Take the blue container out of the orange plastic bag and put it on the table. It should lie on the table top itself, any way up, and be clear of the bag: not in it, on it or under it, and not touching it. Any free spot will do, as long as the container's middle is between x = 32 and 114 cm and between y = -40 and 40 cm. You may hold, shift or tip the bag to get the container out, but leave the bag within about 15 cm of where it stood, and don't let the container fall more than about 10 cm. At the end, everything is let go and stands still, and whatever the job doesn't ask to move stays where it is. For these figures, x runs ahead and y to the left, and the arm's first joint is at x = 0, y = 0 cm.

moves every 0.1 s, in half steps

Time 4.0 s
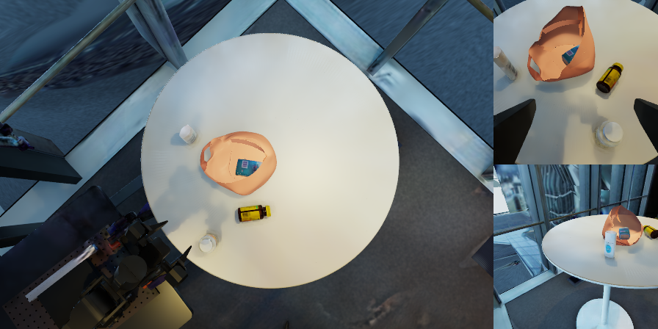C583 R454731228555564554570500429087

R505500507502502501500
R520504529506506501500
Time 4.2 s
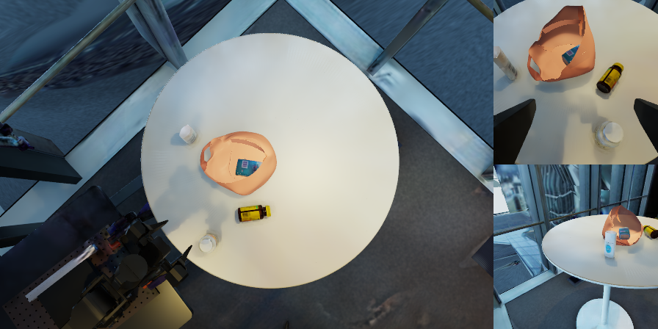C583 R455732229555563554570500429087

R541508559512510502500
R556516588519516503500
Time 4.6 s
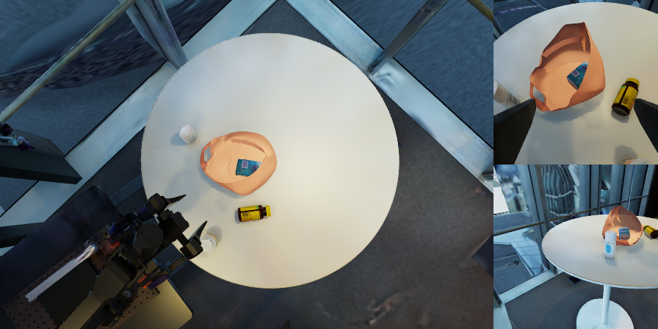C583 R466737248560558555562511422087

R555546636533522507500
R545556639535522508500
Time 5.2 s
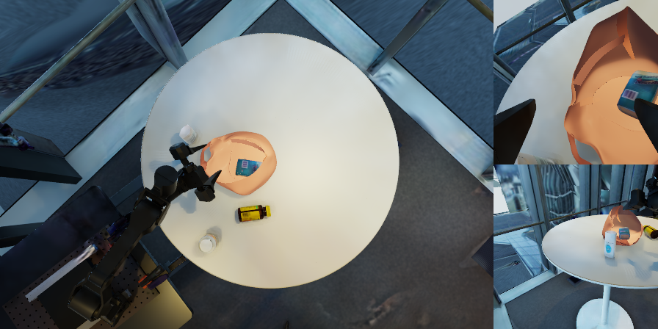C583 R474756284568544559544540419087

R502528542514506503500
R500510516506504501500
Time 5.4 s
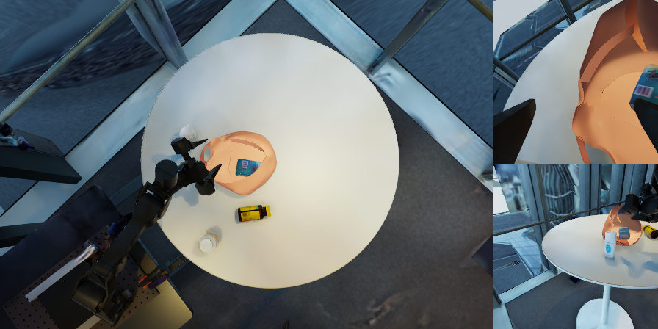C583 R474759287569543559542543420087

hold
hold
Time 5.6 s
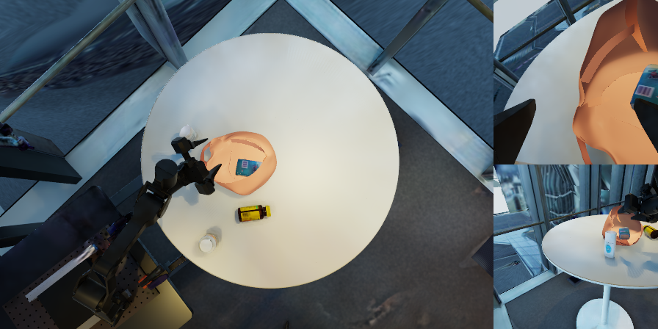C583 R474759288569542559542543420087

hold
hold
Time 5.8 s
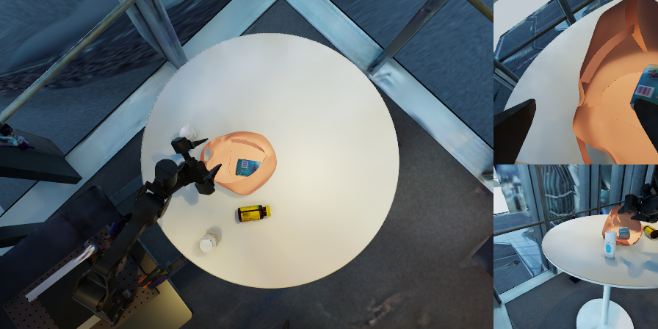C583 R474759288569542559541543420087

R508504507500500500460
R515512515500500500460
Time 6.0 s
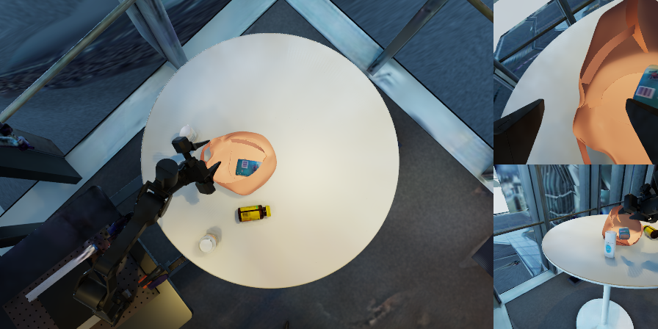C583 R475759288569542559541544420061

R518518517500500500471
R518520517500500500492
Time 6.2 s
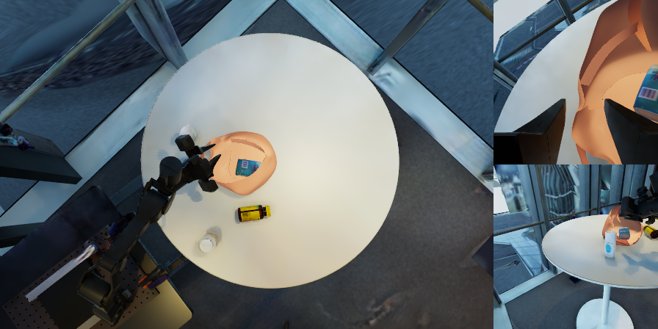C583 R477761290569542559541544420039

R516514513500500500508
R516512513
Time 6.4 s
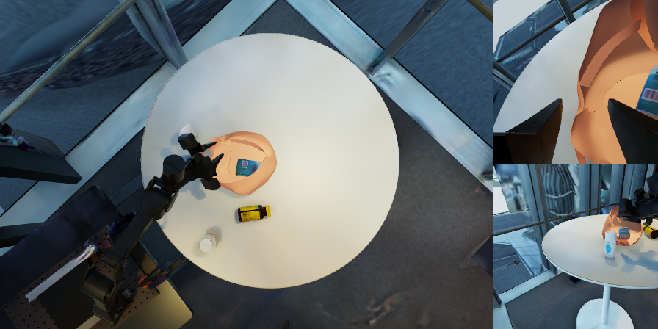C583 R479763291569542559541544420040

R518512517
R518514517
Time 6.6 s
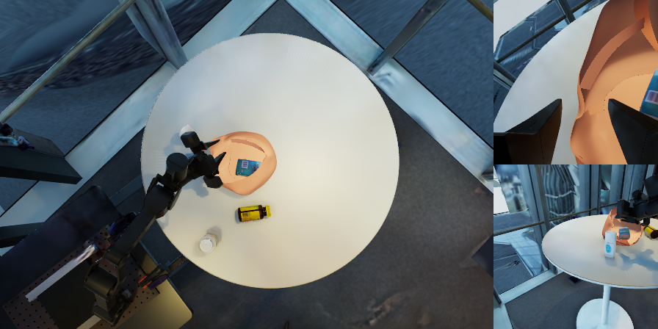C583 R481764293569542559541544420040

R518514517
R516514513
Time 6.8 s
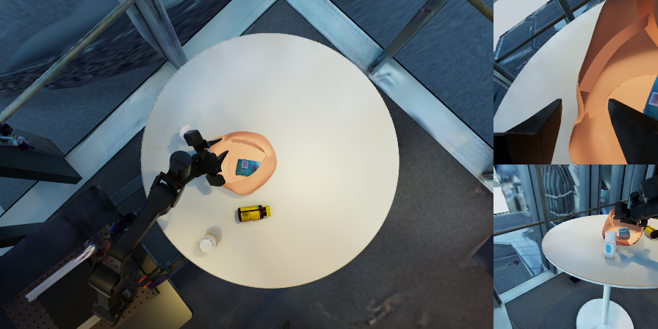C583 R482766294569542559541544420040

R516512516501500498500
R515514518502502496500
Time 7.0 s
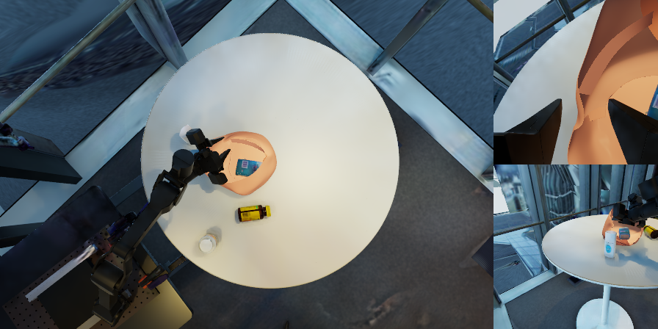C583 R484767296569542559541544420040

R517516519503502495500
R517514519503502495500
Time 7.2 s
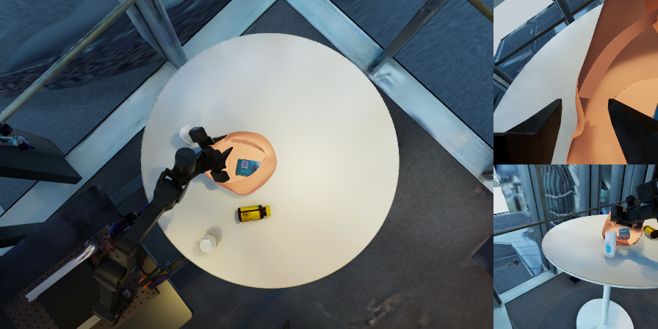C583 R486769298571540559541544420040

R514512517
R513512514504506493500
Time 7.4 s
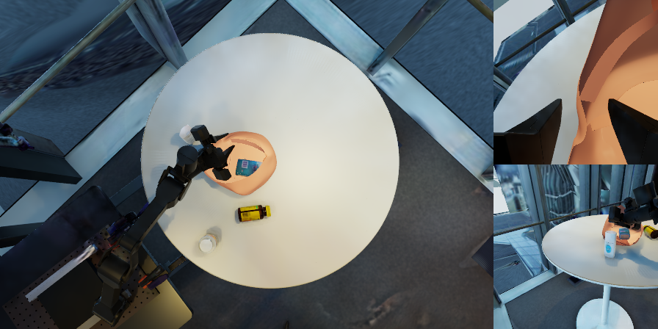C583 R487770299572539558541544420040

R514512512507508488500
R512512511508508486500
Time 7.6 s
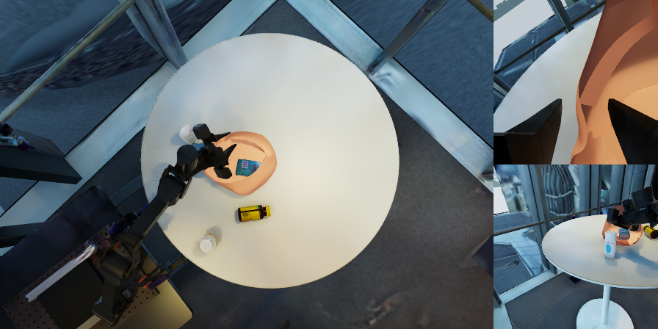C583 R488772301575534557541544420040

R506506506505504491500
R506504506505506491492
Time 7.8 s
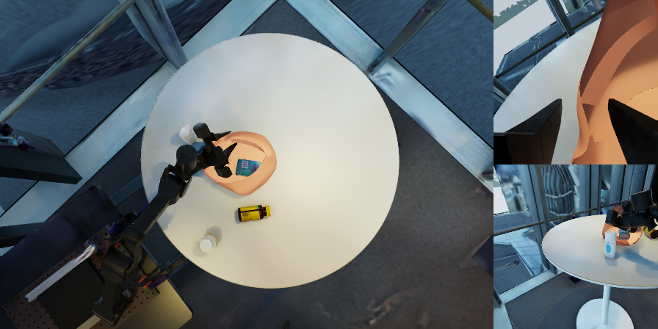C583 R489772301577530557541544420038

R510506508507508488492
R510508508507508488500
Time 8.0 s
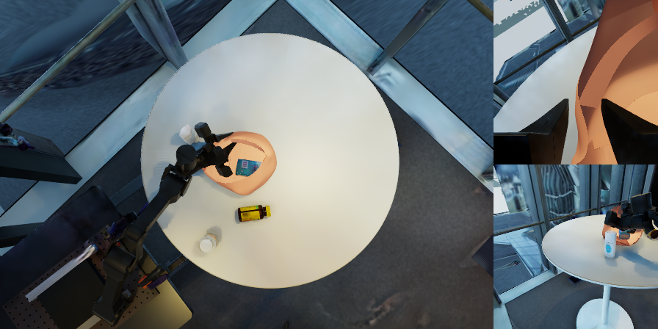C583 R490773302579526555541544420031

R504506505504504493472
R500500500501502498466
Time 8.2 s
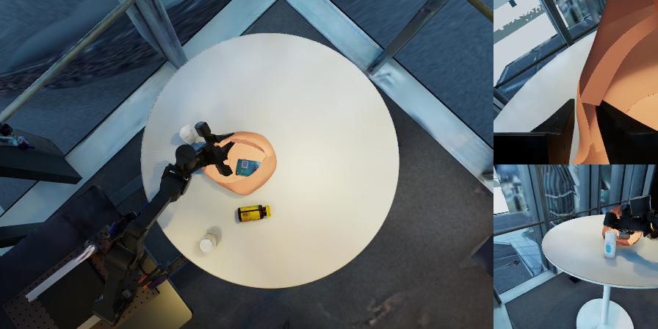C583 R490773303580523555541544421011

R501498498500502500482
hold
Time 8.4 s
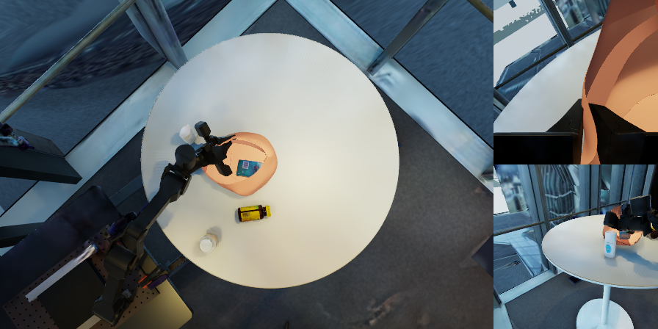C583 R490773303581523554541544420003

hold
hold
R499492502
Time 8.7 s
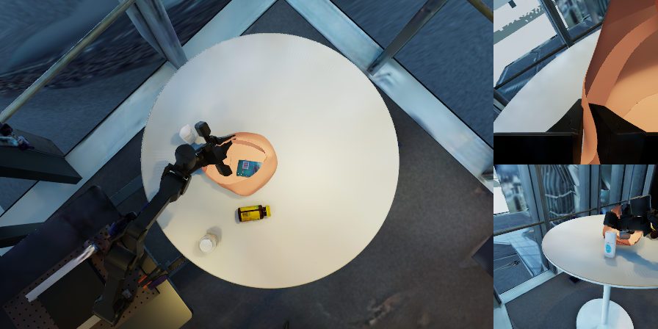C583 R490773302581523554541544420003

R500484500
R500470500
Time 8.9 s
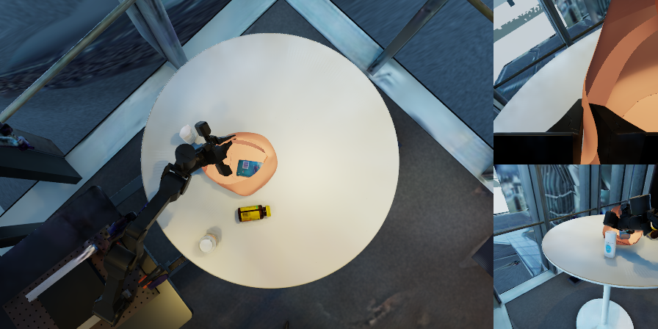C583 R490772302581524554541544420003

R501458498
R501470498
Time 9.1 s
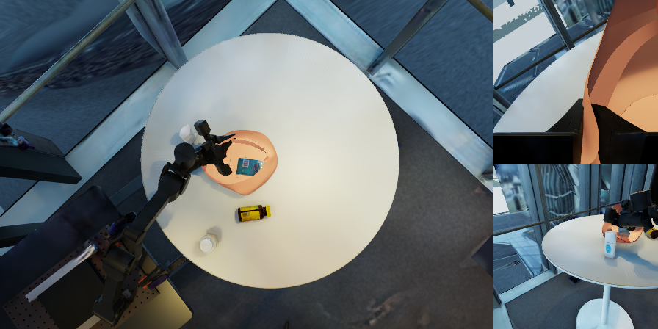C583 R490768302581524554541544420003

R497486501
hold
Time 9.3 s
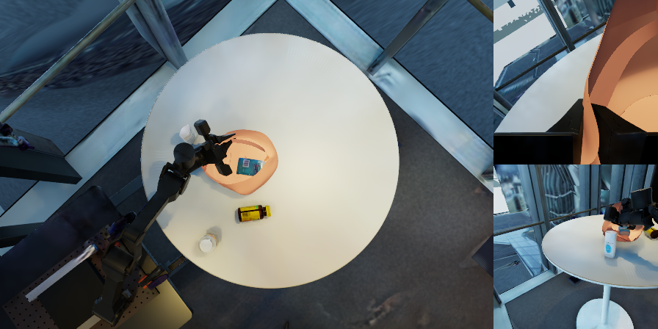C583 R490767302581523554541544420003

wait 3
R509472487515502502497
R521444475529506505497
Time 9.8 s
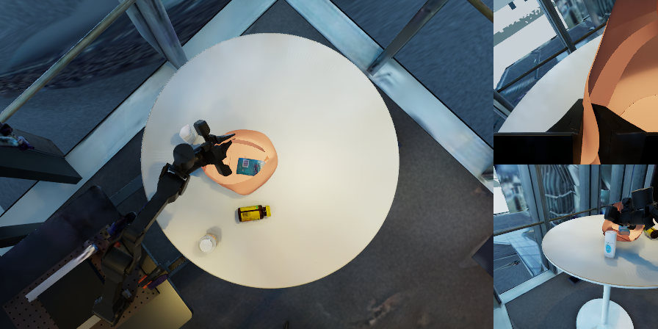C583 R491765301581521554539548422003

R529426464538508505497
R531424460540508506497
